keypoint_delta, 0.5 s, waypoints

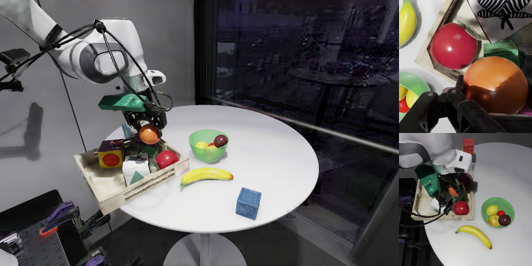R -169 326 595, 10 99 11, -95 6 31, 66. Camera 457, 0 47 88, 100 1 0

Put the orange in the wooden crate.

R364502446452507467498497482
